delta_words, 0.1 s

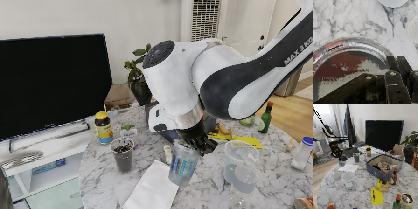R 124 368 422, 36 89 27, 65 -4 -76, 6. Camera 584, -1 44 90, 100 2 0

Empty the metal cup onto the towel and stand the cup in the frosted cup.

R left 31 down 5 near 28 tipnear 6 ccw 5 tipleft 7 close 6
